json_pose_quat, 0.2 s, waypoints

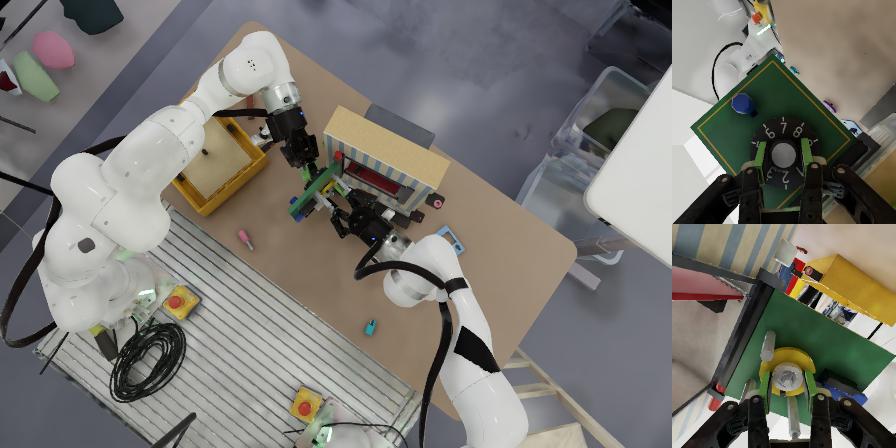R 531 29 190, 10 100 2, -86 9 -50, 33. L 541 105 189, -50 -81 -31, 61 -7 -79, 33. Camera 361 -111 1267, 11 8 -99, 59 -81 0
{"right": {"position": [0.531, 0.029, 0.190], "rotation": [0.635, -0.590, 0.379, 0.324], "gripper": 0.033}, "left": {"position": [0.541, 0.105, 0.189], "rotation": [0.010, 0.438, 0.682, -0.585], "gripper": 0.033}}

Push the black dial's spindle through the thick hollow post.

{"right": {"rotation": [0.634, -0.591, 0.378, 0.324], "gripper": 0.000}, "left": {"position": [0.540, 0.099, 0.190], "rotation": [0.010, 0.438, 0.681, -0.586], "gripper": 0.000}}
